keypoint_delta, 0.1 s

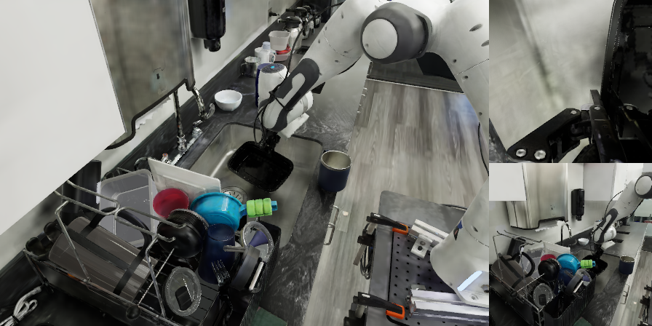R 96 733 952, 4 99 11, -61 11 -78, 12. Camera 705, 0 63 77, 100 0 0

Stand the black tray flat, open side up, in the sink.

R512532517476506457489497477
